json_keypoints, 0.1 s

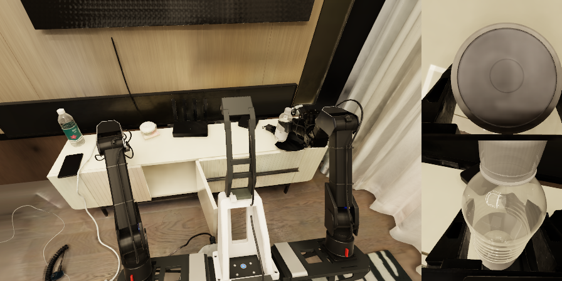R 521 -339 456, 93 27 -25, 28 -96 1, 49. L 523 514 336, 69 23 -69, 32 -95 1, 76. Camera -294 131 1066, 75 -8 -65, -11 -99 0
{"right": {"points": [409.8, -372.0, 486.3, 511.4, -306.0, 455.7, 531.1, -372.6, 456.3]}, "left": {"points": [440.5, 485.8, 419.0, 538.4, 468.0, 336.4, 507.1, 559.1, 335.9]}}

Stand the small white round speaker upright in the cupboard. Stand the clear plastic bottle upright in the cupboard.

{"right": {"points": [405.2, -372.6, 493.1, 506.2, -307.3, 462.7, 525.5, -367.2, 463.2]}, "left": {"points": [432.6, 475.8, 420.6, 524.4, 475.6, 338.4, 507.5, 528.7, 338.3]}}
